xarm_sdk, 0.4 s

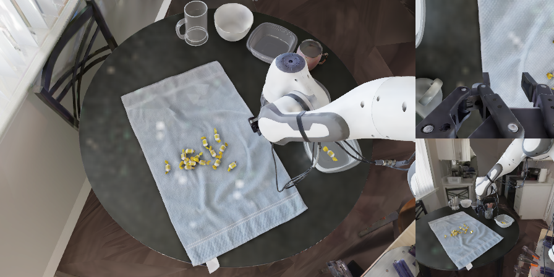R 631 -99 117, 2 -1 -100, 35 94 0, 43. Camera 329 394 1116, 35 -29 -89, -64 -77 0
arm.set_servo_cartesian([631.0, -99.1, 117.2, -179.9, 1.4, 159.6])
arm.set_gripper_position(428)

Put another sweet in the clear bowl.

arm.set_servo_cartesian([687.6, -59.6, 93.8, -180.1, 0.0, 156.6])
arm.set_gripper_position(423)
